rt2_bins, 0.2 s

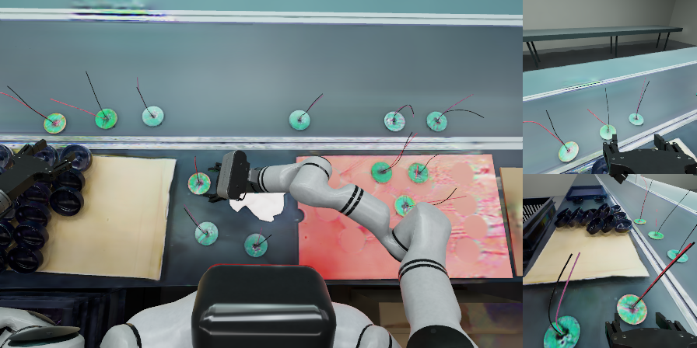R 301 105 43, 9 68 -73, 99 -13 0, 64. L 333 421 193, 76 -31 -57, -37 -93 1, 64. Camera 149 0 863, 21 -3 -98, 1 -100 3

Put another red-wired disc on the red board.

0 128 129 128 128 128 128 0 128 128 128 128 128 128 0
